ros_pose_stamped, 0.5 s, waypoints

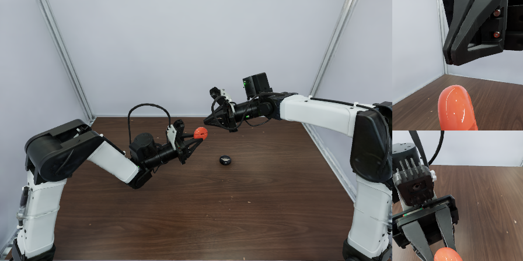R 372 -34 250, 2 94 -34, 100 -1 4, 4. L 358 -2 186, 44 -89 14, -89 -45 -6, 20. Camera -169 2 654, 77 0 -63, 0 -100 0
right_pose: {position: {x: 0.3718, y: -0.0336, z: 0.2499}, orientation: {x: -0.574, y: -0.584, z: -0.419, w: 0.391}}
right_gripper: {position: 0.0036}
left_pose: {position: {x: 0.3579, y: -0.0017, z: 0.1863}, orientation: {x: 0.546, y: -0.361, z: 0.654, w: 0.380}}
left_gripper: {position: 0.0199}

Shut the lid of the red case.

right_pose: {position: {x: 0.3725, y: -0.0261, z: 0.2250}, orientation: {x: -0.585, y: -0.585, z: -0.396, w: 0.398}}
right_gripper: {position: 0.0031}
left_pose: {position: {x: 0.3497, y: -0.0092, z: 0.1863}, orientation: {x: 0.541, y: -0.368, z: 0.649, w: 0.388}}
left_gripper: {position: 0.0092}
